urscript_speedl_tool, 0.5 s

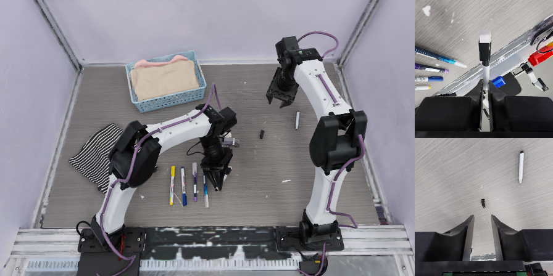R 221 793 586, 4 95 32, 92 9 -39, 34. L 19 861 315, 30 82 -49, 83 -47 -30, 8. Camera 949, -2 87 49, 100 2 0

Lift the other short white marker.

speedl(in_tool([0.063, 0.069, 0.078, -0.03, -0.06, -0.14]), a=5) # right
rq_move(154) # right
speedl(in_tool([0.004, -0.007, 0.008, 0.25, 0.13, -0.23]), a=5) # left
rq_move(255) # left
